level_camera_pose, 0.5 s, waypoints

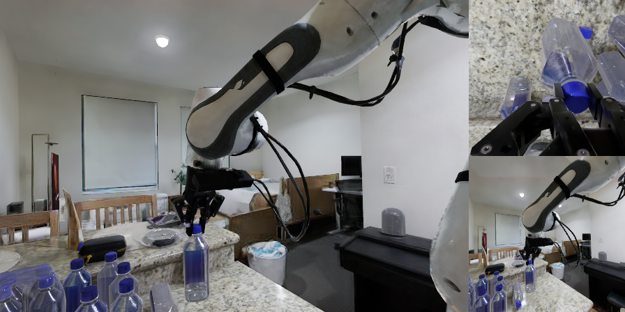R -101 177 578, -16 96 22, -81 0 -59, 30. Camera 444, 0 -1 100, 100 2 0
R475544394484596522419500441030

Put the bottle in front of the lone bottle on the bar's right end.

R491531435484596522418500443000
